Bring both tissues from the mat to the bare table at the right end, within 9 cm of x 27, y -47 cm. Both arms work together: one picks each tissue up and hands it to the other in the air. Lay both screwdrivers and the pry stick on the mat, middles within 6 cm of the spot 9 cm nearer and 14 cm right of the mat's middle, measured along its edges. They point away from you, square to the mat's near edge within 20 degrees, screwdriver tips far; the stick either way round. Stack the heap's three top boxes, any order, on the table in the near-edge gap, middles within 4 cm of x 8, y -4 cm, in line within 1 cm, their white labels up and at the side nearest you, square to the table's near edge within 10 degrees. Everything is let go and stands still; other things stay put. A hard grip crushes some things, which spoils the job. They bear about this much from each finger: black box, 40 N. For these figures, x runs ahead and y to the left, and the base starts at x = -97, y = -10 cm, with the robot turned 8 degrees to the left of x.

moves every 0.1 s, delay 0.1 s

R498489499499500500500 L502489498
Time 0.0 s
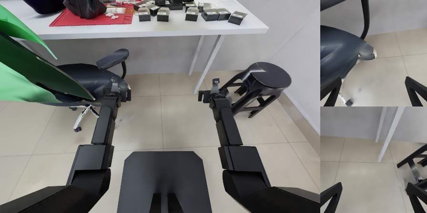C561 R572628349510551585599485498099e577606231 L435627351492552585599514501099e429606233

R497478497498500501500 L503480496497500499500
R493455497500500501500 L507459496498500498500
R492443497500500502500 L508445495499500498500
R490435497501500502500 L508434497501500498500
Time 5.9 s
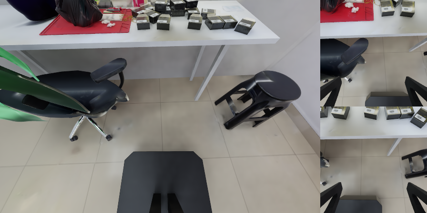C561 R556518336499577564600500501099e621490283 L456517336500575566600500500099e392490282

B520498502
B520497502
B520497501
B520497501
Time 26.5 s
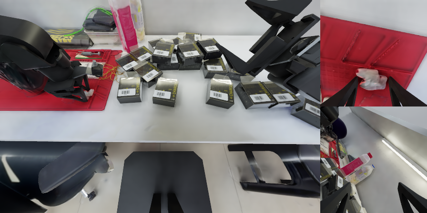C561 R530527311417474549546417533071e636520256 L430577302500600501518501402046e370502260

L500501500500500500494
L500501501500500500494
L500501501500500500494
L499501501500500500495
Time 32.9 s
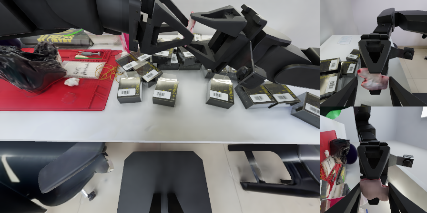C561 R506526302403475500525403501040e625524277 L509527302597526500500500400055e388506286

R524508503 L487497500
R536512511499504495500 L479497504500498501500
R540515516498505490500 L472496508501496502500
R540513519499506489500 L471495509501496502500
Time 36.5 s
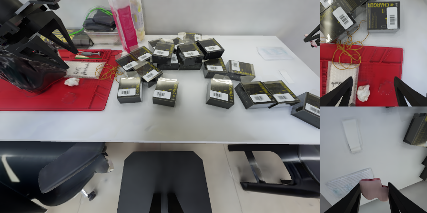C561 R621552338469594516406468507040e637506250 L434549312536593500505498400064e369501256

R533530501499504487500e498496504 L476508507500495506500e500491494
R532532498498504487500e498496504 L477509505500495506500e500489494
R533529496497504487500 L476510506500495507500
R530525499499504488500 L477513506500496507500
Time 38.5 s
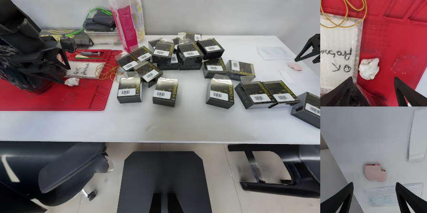C561 R640569339501599517401499513064e636506254 L414567315502600502511502401064e370499257

R505489498 L493506501
R503494497 L494504501
R502494498 L494504502
R503492499 L494504501
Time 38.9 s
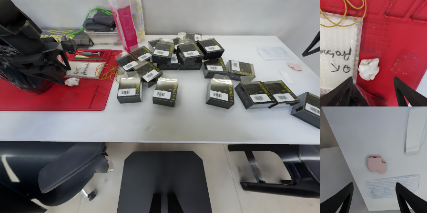C561 R640564339502599517401499514064e636503253 L414567315502600502511501401064e370499257

R503492499 L494504501
R503492499 L495503501
R503492500 L496502500
R503495500e499494500 L498501500
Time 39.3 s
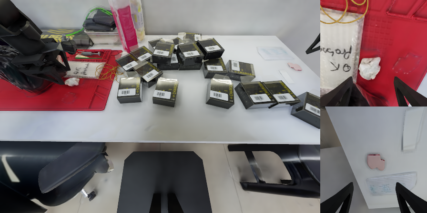C561 R640561338501599517401499514064e636502252 L412568316501600501513501401064e370499257

R503498500e498495501
R503500499
R502501500
hold
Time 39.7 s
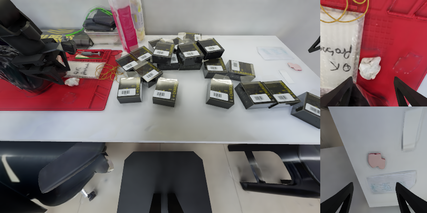C561 R641560338501599517401499514064e636501252 L412568316501600501513501401064e370499257

hold
hold
R502500500
hold
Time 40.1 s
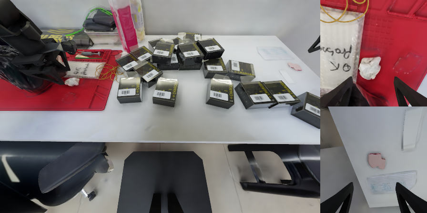C561 R641560338502599517401499514064e635501252 L412568316501600501513501401064e370499257

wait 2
L499504501500499501495
L498508502499498501495
L498510502499497500495
L499510503500496500500
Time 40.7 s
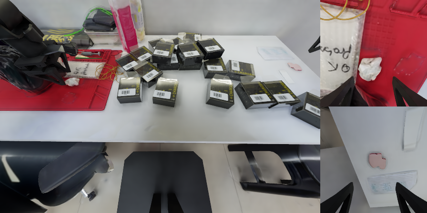C561 R641560338502599517401499514064e635501252 L412570316501600501515500401059e370500258

L499506502
L500506501
L500507501
L500508501
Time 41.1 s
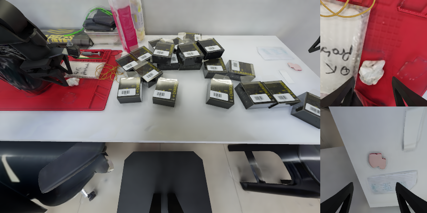C561 R641560338502599517401499514064e635501252 L411573317501600501518501402058e370501258

L500509500
L500507500
L500507500
L500509500
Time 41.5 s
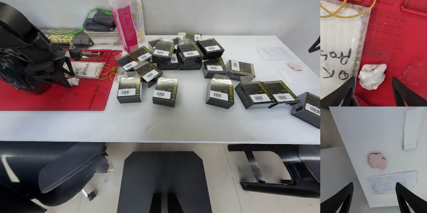C561 R641560338502599517401499514064e635501252 L411575317502600501518501402058e370502259

L500508500
L499506499
L499505499
L499504499499500501495
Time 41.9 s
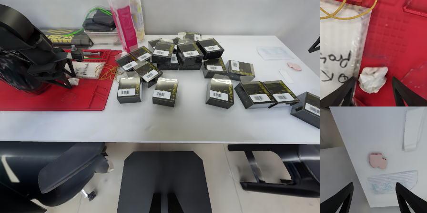C561 R641560338502599517401499514064e635501252 L412576317502600502518501402058e370502259

L499504499499500501495
L500504498498500501494
L500504498498501501494
L500504498499501501494
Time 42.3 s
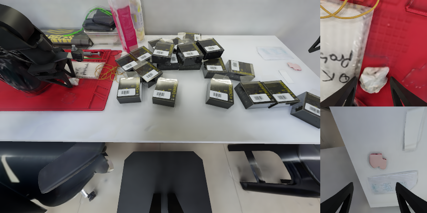C561 R641560338502599517401499514064e635501252 L411576318501600502518501402050e370502259

L501504497499500500494
L501503497499501500494
L501503497499501500494
L501502497499501500494
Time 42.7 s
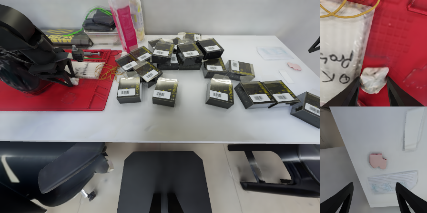C561 R641560338502599517401499514064e635501252 L411576318501600501518501402041e370502260

L501502498499500500494
L501501499499500500494
L501500499500500500494
L501500499500500500495
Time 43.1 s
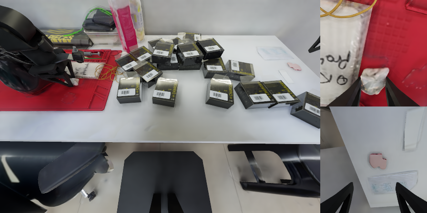C561 R641560338502599517401499514064e635501252 L411577317501600501518500402035e370502260

R491494500500499504500 L501490500500500500495
R482489500500498508500 L500479500500500500507
R470479501500497513500 L506460503502501496500
R460472502501497517500 L514443508505501491500
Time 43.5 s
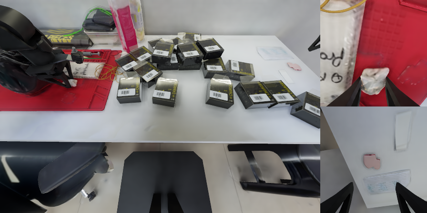C561 R637558338493599515401490514064e635500252 L411575315500600496518496402035e370501259

R462472503502497514500 L518445510506501489500
R464478501502496512500 L520454508506501488500
R465482499501496512500 L519459507506500488500
R465484496501496513500e499493497 L524460506506501487500
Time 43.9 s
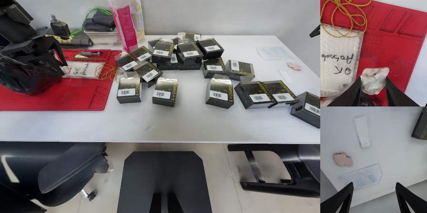C561 R623549338471594516406469512064e635499251 L419559315515599497516494401035e370497257

R463485495501495513500e499493496 L528462503506501487500
R468490492500496510500 L529466501505502488500
R466495490500496511510 L533470498505503488500
R464496487500496512510 L538474496505504488500
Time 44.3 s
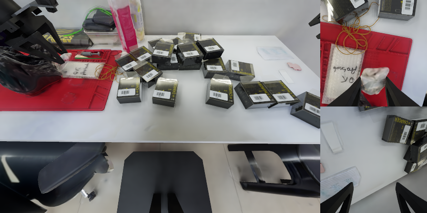C561 R610542337453587516413452508067e635498250 L428550316533595500516494401035e370496255

R465497484500496512506 L541475492505505488500
R468501482499497512500 L542477491505504488500
R469502481499497513500 L542479490504505488500
R468502482500497513500 L541480489504505488500
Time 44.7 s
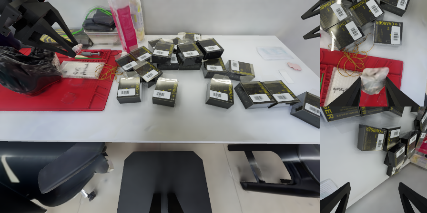C561 R596539333437577515423436505074e636499248 L442543314549587503514496401035e371495256

R468502482499497512500 L542482489503505488500
R467502480499497512500 L541484487503505488500
R467500481500497512500 L541483488503505488500
R468501480499496512500 L540483487503505489500
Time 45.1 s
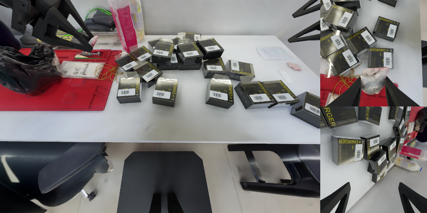C561 R583538329424563513436423504074e638501246 L457538312564577504511496401035e372495258

R468501481499496513500 L540483487503504489500
R467501481500497512500 L540484486503505488500
R468501479499497512500 L540484485504505488500
R467500478499496513500 L539485486504505489500
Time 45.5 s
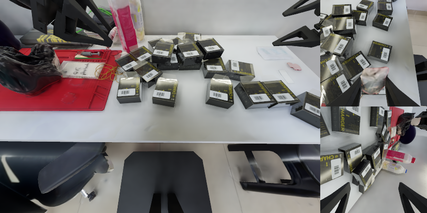C561 R570536324413548511452412502074e638503245 L471533309576564504509495401035e374496263

R468501480500496512500 L540484484503506489500e508506517
R468501479499496512500 L540485485503505489500e509508520
R467500480499497513500 L540484484503505488500
R467501479499496512500 L539484483504505488500
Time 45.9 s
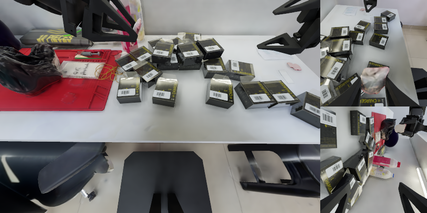C561 R558535319405531509469405500074e638505246 L486529307586551504507496400035e377498270

R464501478499495513500 L540488485504505488500
R462500478499495513500 L540493485503505488500
R462502478498494511500 L537495487503505489500
R463500477498495512500 L530496487502505491500e515514522
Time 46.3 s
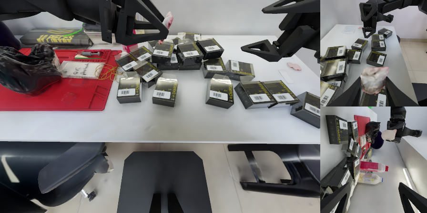C561 R545533314401512508488401499074e637507250 L500527305594535503504499400035e383501279

R462500478498495513500 L524496491502504493500e513515518
R464502477498494512500 L520496492502503493500
R463502477498494512500e492518525 L512493493502502496500
R464501478498495513500e490522527 L505492492502503499500
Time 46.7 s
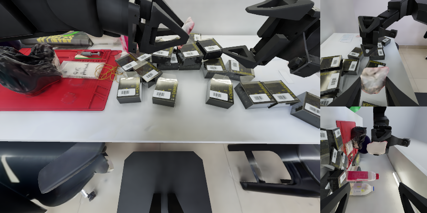C561 R531532309400492505508400499074e634511260 L509529304596527501502499400035e387506286

R469498479499495512500 L502490494502502499500
R470497481499495509500 L502490496
R470495484500496508500 L502490496503501498500
R478497485500496505500 L502490496503501498500
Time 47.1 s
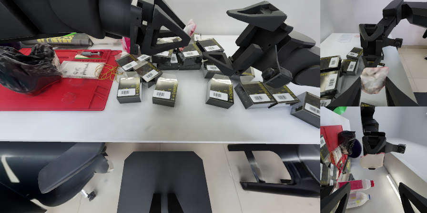C561 R521531306402479504521402500074e631516268 L509529303596527501501499400035e388506286

R481496487500496503500 L502493495
R483495492 L501496497
R480495491500497501500 L501497498
R485495490500497501500 L501497500
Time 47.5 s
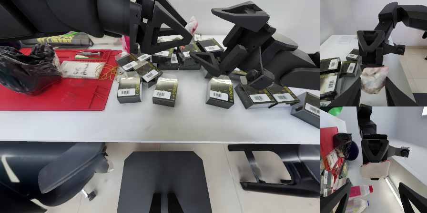C561 R513529304403475502525403500074e627518274 L509528302597526500500500400035e388506286

R489495491 L501498499
R490495492
R489496491
R490495491
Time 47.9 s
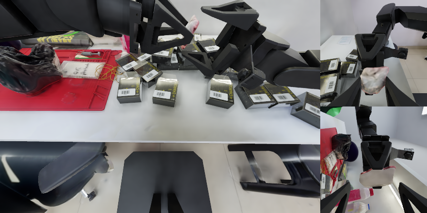C561 R509529304403475502525403501074e624519278 L509527302597526500500500400035e388506286

R491495492
R491494492e497505504
R493494491e498505503
R496495492501498501495
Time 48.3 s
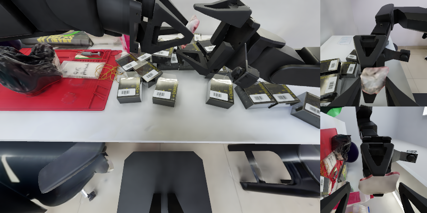C561 R506527304403475502525403501074e623519280 L509527302597526500500500400035e388506286

R498500492500498500495
R499500492500498501494
R499500492500498501494
R498500493500498500494
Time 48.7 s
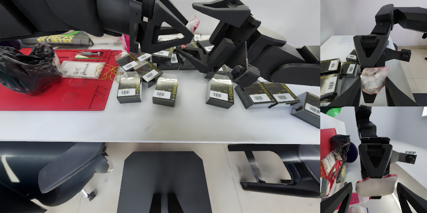C561 R506527304403475502525403501066e622519280 L509527302597526500500500400035e388506286

R499499495501499500494
R499499497501499501494
R500499497500499501494
R500501499500500500494
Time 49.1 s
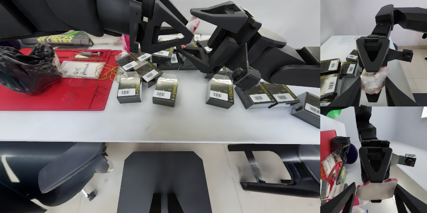C561 R506527302403475500525403501056e622520280 L509527302597526500500500400035e388506286

R500500499500500500494
R500500500500500500494
R500500500500500500494
R500500500500500500494
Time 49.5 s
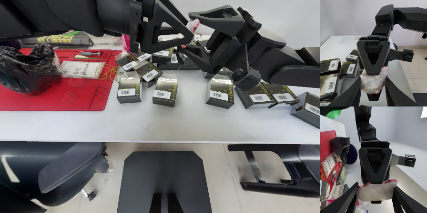C561 R505527302403475500525403501048e622520280 L509527302597526500500500400035e388506286

R500500500500500500494
R500500500500500500495
R500500500500500500495 L500500501499500500526
R500500500500500500507 L500500501499500500526
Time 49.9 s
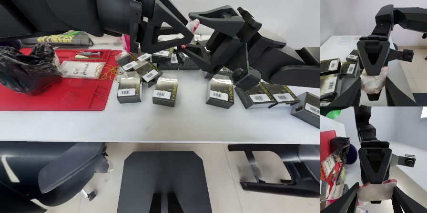C561 R505527302403475500525403501047e623520280 L509527302597526500500500400040e388506286

R512503500 L492498501500500500516
R524506501500501499500 L485496502
R536510507499504495500 L476496506500498502500
R540511509499504491500 L469498511500497503500
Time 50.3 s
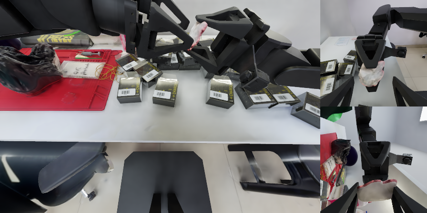C561 R510528301403476497524403500047e625519276 L508527300596526497496501400060e387505285

R540510510499505490500 L468498512499496503500
R541505513501505488500 L468504517499495506500
R542507514500506486500 L465507520500496508500
R541504518501507488500 L466508521499495508500e485504481
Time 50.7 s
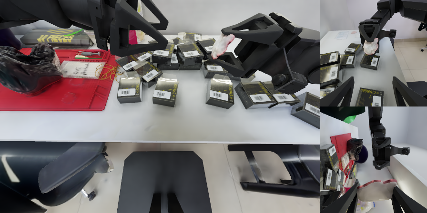C561 R524532301400492498508400501047e634514262 L497527300594534496494503400060e380504277

R541505516501506488500 L466508522498494508500e486505482
R541506516501506487500 L466507519498496507500
R541504516501507487500 L467511519498496507500
R542504516501507487500 L466510520499495507495
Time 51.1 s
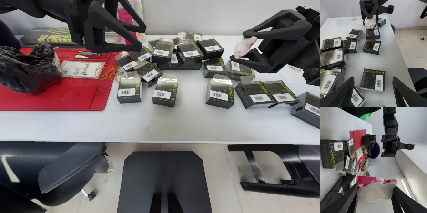C561 R537535303401510500490401501047e638510250 L486530303589546496494503400060e376504271

R543503515502506487500e507501473 L464510519499495508495
R543502516502506488500e506502475 L465508519499495508500
R543502516502507489500 L465508519498495508500
R543505515501507488500 L464509518498495509500
